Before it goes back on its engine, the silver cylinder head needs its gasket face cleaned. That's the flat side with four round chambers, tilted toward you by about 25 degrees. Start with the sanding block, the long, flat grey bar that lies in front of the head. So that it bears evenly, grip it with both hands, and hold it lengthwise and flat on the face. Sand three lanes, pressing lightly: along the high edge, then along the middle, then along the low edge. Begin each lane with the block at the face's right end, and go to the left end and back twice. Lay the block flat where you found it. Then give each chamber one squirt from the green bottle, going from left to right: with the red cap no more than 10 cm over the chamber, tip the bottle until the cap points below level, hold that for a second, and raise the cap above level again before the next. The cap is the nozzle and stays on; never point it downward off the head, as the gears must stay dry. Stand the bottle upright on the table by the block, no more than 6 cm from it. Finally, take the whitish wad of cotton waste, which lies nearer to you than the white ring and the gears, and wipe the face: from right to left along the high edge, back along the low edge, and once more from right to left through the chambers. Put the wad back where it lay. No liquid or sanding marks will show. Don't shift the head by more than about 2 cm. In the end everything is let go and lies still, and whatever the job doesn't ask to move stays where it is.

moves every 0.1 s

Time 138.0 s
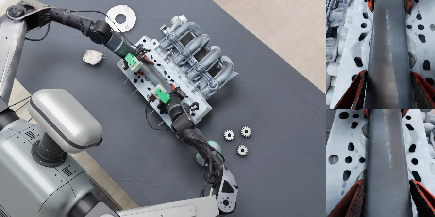C575 R510821351479563575569456557050 L492821373569563466431543441050

R512509482497501499490 L508508483
R512509482497501499490 L508507483
R512509481497501499490 L509507483
R515508480497501499490 L512509479
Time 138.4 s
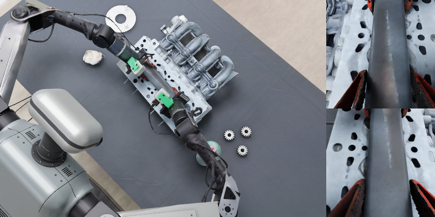C575 R513821347478563575569456557050 L495822369569563464431543441050

R516507479497502499490 L512507481
R515507481497502499490 L514510481
R517507480497502499490 L513508482
R514508482497501499490 L510507484
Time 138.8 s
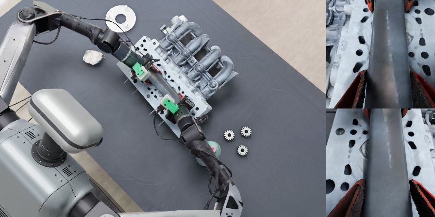C575 R518821342479563575569456557050 L499821364569563465431543441050

R512510484497501499490 L508508486
R511510484497501500490 L507507486
R511510484497501500490 L506507486
R510510484497502499490 L505508487
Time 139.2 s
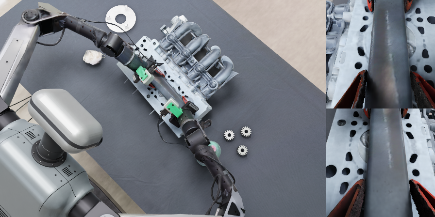C575 R521821339479563575569456557050 L502821360570563465432543441050

R509510485496502499490 L504507488
R508511486496501499490 L504507488
R508511487497501500490 L504507488
R508510488497501499490 L503507489
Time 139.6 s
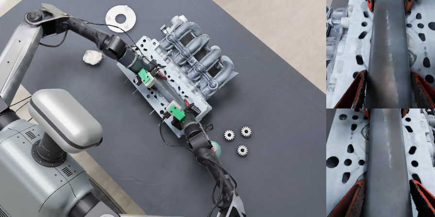C575 R523821336479563575569456557050 L504821358570563465431543441050

R507510488496501499490 L503508490
R507510488496501499490 L502507491
R507510488496501499490 L502507490
R506509489497501499490 L502506491
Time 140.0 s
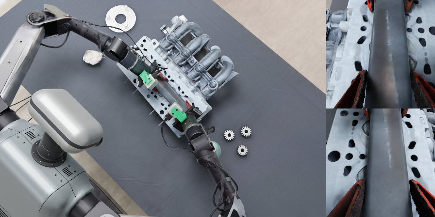C575 R524821334479563575569456557050 L506821356569563465431543441050

R506509490497501499490 L501506492
R505509490497501500490 L501506492
R505510491497501500490 L501507493
R505510491497501499490 L501507493
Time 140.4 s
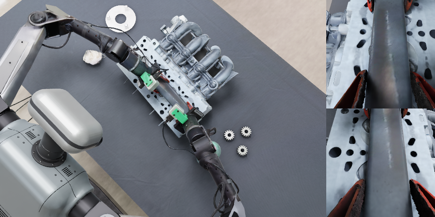C575 R525821333479563575569456557050 L507821355569563465431543441050

R505510491497501499490 L500507494
R505509491496501499490 L500506493
R504509491496501499490 L501506493
R505509491497501499490 L500506493
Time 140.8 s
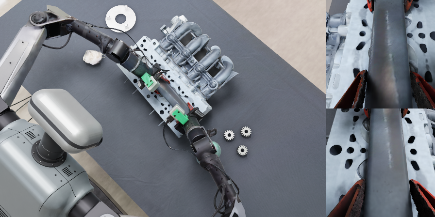C575 R526821332479563575569456557050 L507821354569563465431543441050

R505509491497501499490 L500506493
R504509491497501499490 L501506493
R504508491497501499490 L500506493
R504508491497501500490 L500506493
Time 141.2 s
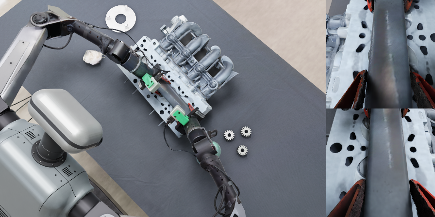C575 R526821331479563575569456557050 L508821353569563465431543442050

R504508491497501500490 L500505493
R504508492497501499490 L500505494
R503508493497501499490 L499505495
R503508493497501499490 L499505495
R502508493497501499490 L499505495
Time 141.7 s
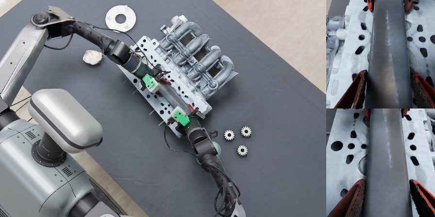C575 R527821331479563575569456557050 L508821353569563465431543442050

R502508493497501499490 L499505495
R500500500500500500490 L500500500500500500490
R500500500
hold
hold
L499502499
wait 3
R496501504 L495501504
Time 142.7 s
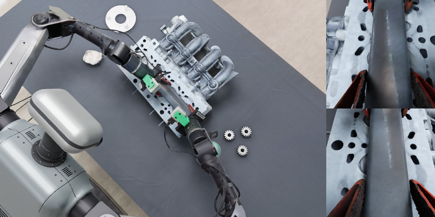C575 R527821330479563575570456557050 L508821352569563465431543442050

R491501508499500500490 L491501508
R488501510 L487503510500500501490
R486501512498500500490 L486505514
R485501512 L486505514500500502490
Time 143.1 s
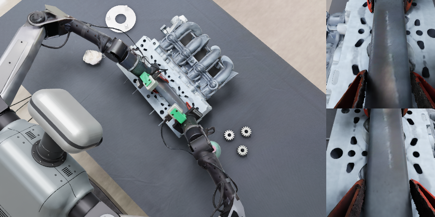C575 R524822333480564574570456557050 L505822355569562464431543442050

R485500512498500500490 L485505514
R484499513 L484505513
R487499510 L487504510501500503490
R485498514 L487504513
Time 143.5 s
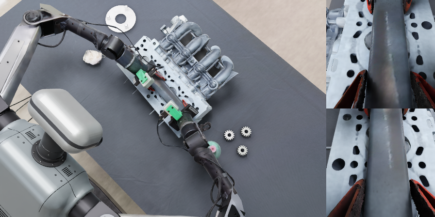C575 R520822336481566573570458557050 L502822358569562463430543442050

R485497516 L485505517501499503490
R485496516 L485504516
R485496516 L485504516
R485496516 L486503517
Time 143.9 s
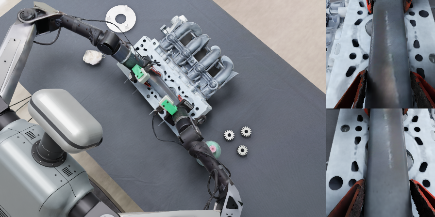C575 R516822341481566572570458557050 L498822363568563463430542443050

R485495516 L486503517
R485495516 L486503517
R486495515 L487503515
R486494515 L487503516
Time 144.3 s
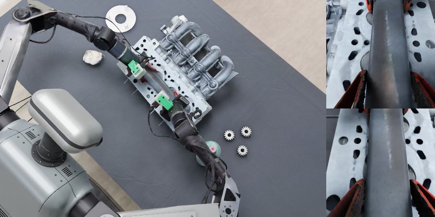C575 R513822345481566572570458557050 L494822367568563463430542443050

R486495515 L486503516
R485494516 L485503517
R485494516 L485503517
R485494516 L486502517
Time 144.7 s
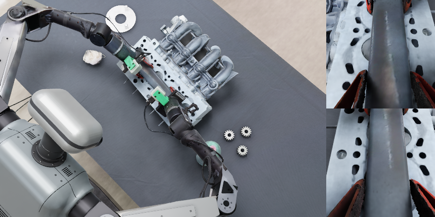C575 R509823349481567572570458557050 L490822371568563463430542443050

R485494516 L486502517
R485493516 L485503517
R486493515 L486503516
R486493515 L487503516
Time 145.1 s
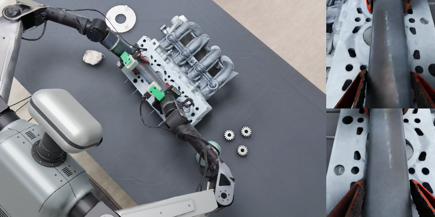C575 R505823353481567572570458557050 L487823375568563463430542443050

R485493515 L486503517
R485495516 L486504518
R485496517 L486505519
R485496517 L486505519
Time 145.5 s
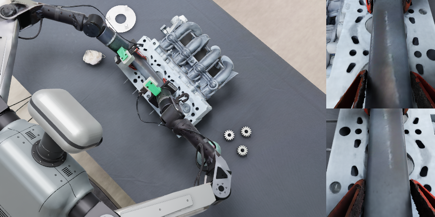C575 R502822358481567572570458557050 L484822380568563463430542443050

R484496516 L486505519
R483495516 L485505518
R484495514 L486505517
R491495506 L493505508
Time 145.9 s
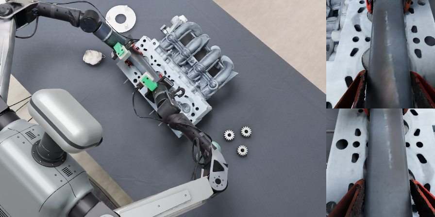C575 R499822362482567572571458557050 L481822384568563463430542443050

R499495496 L501504499
R504495491 L505504493
R507496488 L507504491
R508497488 L508504490
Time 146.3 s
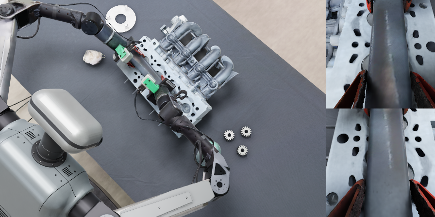C575 R501822360481566573570458557050 L483822382568564464430542442050

R508498488 L508504489
R509500488 L508504489
R508499489 L507504490
R508500488 L507504489
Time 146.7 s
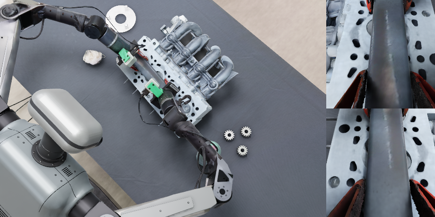C575 R504822356480565573570457557050 L486822378568564464430542442050

R509500487 L508504487
R510500486 L509503486
R511502486 L509503486
R511503486 L509504486
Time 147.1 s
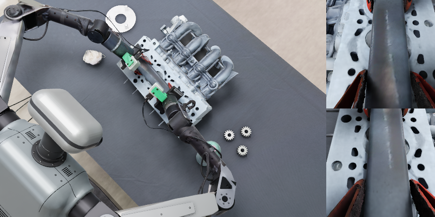C575 R508822352480565573570457557050 L489822374568564465431542442050

R511502486 L510504486
R511502485 L510504485
R512501486 L513506484
R514501485 L512505485
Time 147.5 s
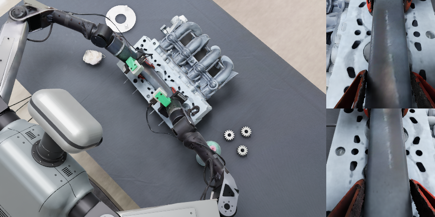C575 R511822348479564574570457557050 L492822370569564464430542442050

R511501485 L511505486
R512501484 L511504485
R511501485 L510503485
R511501485 L509503486
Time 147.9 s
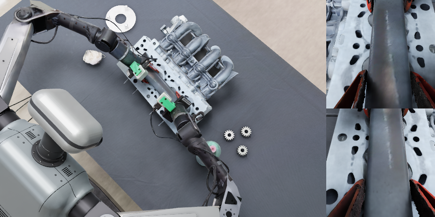C575 R515822344480565574570457557050 L496822365569563464431542442050

R511501485 L509503486
R511501485 L509504486
R510502487 L508504488
R510503488 L508505488
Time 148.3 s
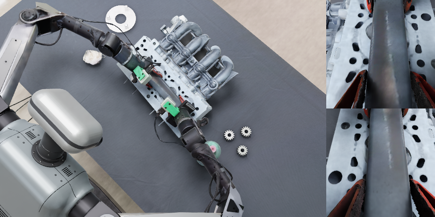C575 R518822339479565573570457557050 L500822360569563464431542442050

R511502487 L511507486
R513502485 L511505485
R511502485 L510504486
R511502485 L509504486
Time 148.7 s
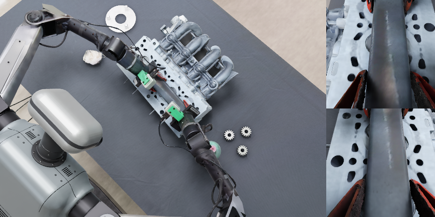C575 R522822334479564574570457557050 L504822356569563464431542442050

R511501485 L509504485
R510501485 L509504485
R511500486 L509505487
R502504488 L501507489
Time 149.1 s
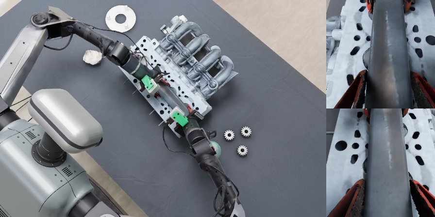C575 R526822330480565573570457557050 L507822351569563464431543442050

R494506489 L492509490
R489508489 L487511490
R487510488 L484512491
R487508489 L485513493
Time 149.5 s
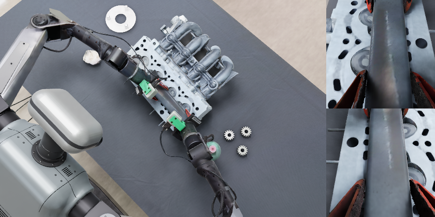C575 R524824326480565574570456557050 L505824348569563464431543442050

R488508488 L486513492
R488507488 L487513492
R488508487 L486513491
R488508487 L486514491
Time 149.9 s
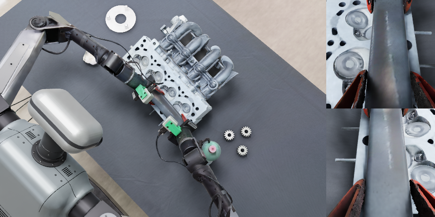C575 R520826322481565574570456557050 L502826344569562464431543442050

R491504491 L489511495
R491501500 L489507503
R489498507 L487505510
R486498512 L485505515
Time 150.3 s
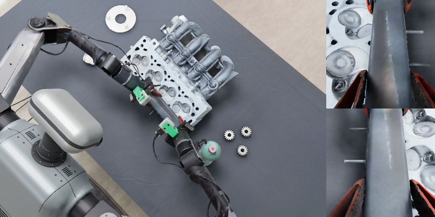C575 R517828321481566573571458557050 L499828343569563463430542442050

R485496515 L484505518
R486496515 L485505518
R486496515 L486505518
R486495516 L487506519
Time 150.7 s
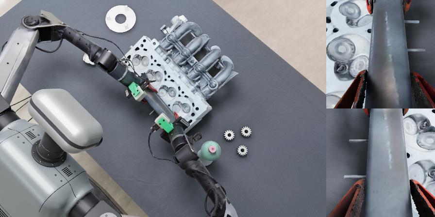C575 R513828325481566572571458557050 L495828347568562462430542443050

R487497516 L487505518
R487496516 L487505519501498502490
R486498517 L486506520501498502490
R486497517 L486507520501498503490
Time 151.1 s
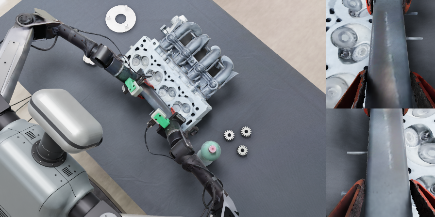C575 R509828330481566572570458557050 L491828352569562462430543443050

R485497517 L486507520501498503490
R485496517 L486506520501498503490
R485496517 L486507521501498503490
R483496520 L486507521501498503490
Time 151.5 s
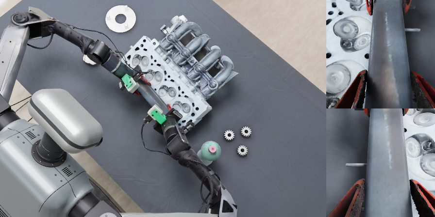C575 R507828333481566572571458557050 L489828354569562461430542443050

R483495520 L484507523502498503490
R483495517 L485507521502498503490
R483495516 L486508521501498503490
R483494517 L485508522501498503490
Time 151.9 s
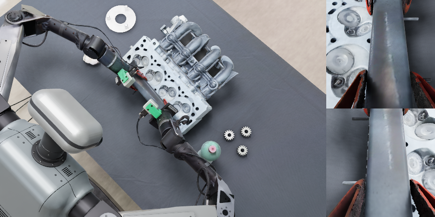C575 R503828338482567572571458557050 L484828360569562461430543443050

R483495517 L484507522501498503490
R481494521 L484508523502498503490
R480495522 L482509526502497503490
R483496518 L484509523502498503490
